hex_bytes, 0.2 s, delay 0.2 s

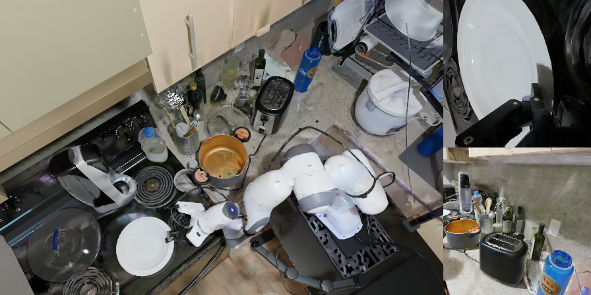R -208 1316 243, -73 66 -17, 64 75 16, 14. Camera 1344, 1 89 46, 100 -1 0

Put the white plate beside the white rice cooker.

800800800800800800FFF
